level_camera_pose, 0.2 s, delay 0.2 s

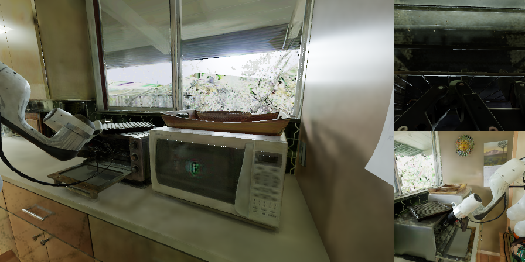R -483 276 859, 26 66 70, -93 -1 36, 43. Camera 422, 0 18 98, 100 0 0
R379569465526566570407499536043

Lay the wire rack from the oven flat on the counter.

R379570462528565570407500537042
